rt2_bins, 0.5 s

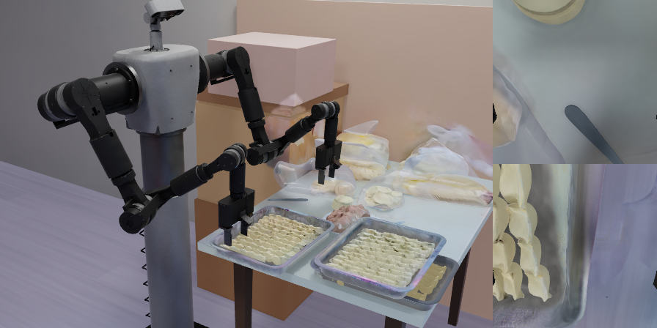R 440 -159 105, -3 -1 -100, -1 -100 1, 80. L 473 420 122, -4 -1 -100, -3 -100 1, 80. Camera 1325 -1425 912, -52 78 -34, 83 56 0

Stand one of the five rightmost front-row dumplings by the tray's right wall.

0 119 162 138 128 123 127 0 128 128 128 128 128 128 0
